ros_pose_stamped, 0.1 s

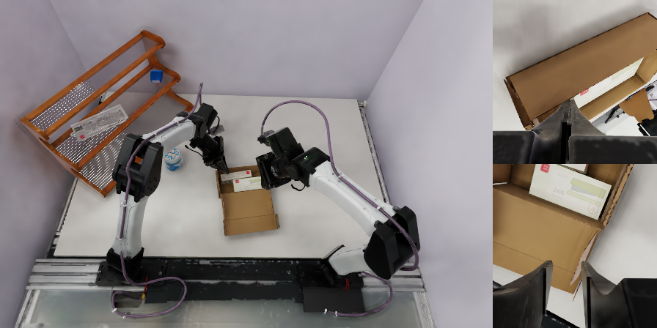R 252 -103 150, 39 35 -85, 47 -87 -14, 31. L 347 30 55, -7 -55 -83, 13 -83 54, 0. Camera -184 1 969, 52 -4 -85, 0 -100 5
right_pose: {position: {x: 0.2516, y: -0.1028, z: 0.1504}, orientation: {x: -0.937, y: -0.220, z: -0.240, w: 0.129}}
right_gripper: {position: 0.0307}
left_pose: {position: {x: 0.3470, y: 0.0299, z: 0.0553}, orientation: {x: 0.955, y: 0.050, z: -0.051, w: 0.288}}
left_gripper: {position: 0.0000}

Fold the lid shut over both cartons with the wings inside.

right_pose: {position: {x: 0.2394, y: -0.1182, z: 0.1406}, orientation: {x: -0.973, y: -0.131, z: -0.181, w: 0.052}}
right_gripper: {position: 0.0351}
left_pose: {position: {x: 0.3458, y: 0.0294, z: 0.0574}, orientation: {x: 0.954, y: 0.048, z: -0.056, w: 0.290}}
